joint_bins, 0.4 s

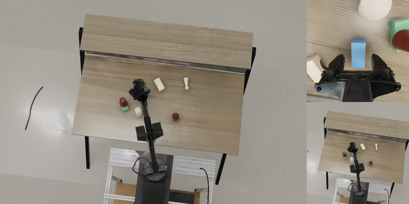R joints 15 24 3 -1 63 4, 358 93 53, -1 0 -100, -16 99 0, 50. Camera -116 0 2019, 22 1 -98, 6 -100 0

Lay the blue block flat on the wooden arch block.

129 135 134 127 114 130 254
